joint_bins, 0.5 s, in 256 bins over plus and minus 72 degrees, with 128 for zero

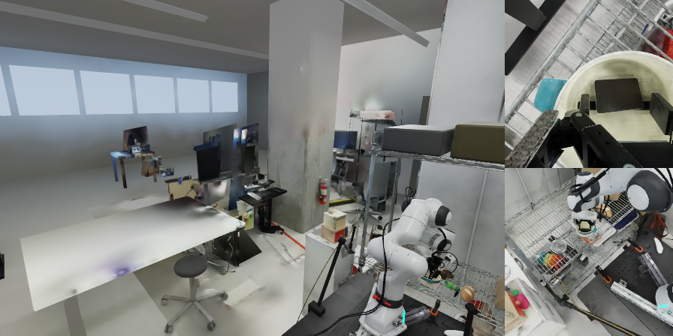R joints 0 47 -1 -98 14 135 36, 611 20 5, -18 17 -97, 73 68 -1, 59. Camera -1171 -425 1085, 59 77 -24, 79 -61 0

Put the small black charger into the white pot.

129 116 127 123 127 121 129 177
